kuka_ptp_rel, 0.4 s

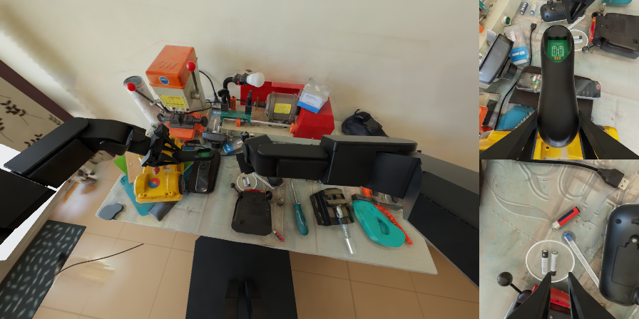R joints -49 16 90 -98 -64 -65 69, 467 -20 77, 8 4 -100, 30 -95 -1, 18. L joints 25 -51 -35 87 46 -65 -35, 472 226 159, 7 -69 -72, -99 -11 0, 41. Torso joints 20. Base. Camera 216 25 594, 49 -1 -87, 0 -100 1

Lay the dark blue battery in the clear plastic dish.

R: PTP_REL {A1 -1.97, A2 9.78, A3 0.83, A4 -3.52, A5 -0.93, A6 14.39, A7 -0.81}
R: GRIP(18.9)
L: GRIP(31.0)
SET_base({forward 0.0, left 0.0, turn_left -0.07})
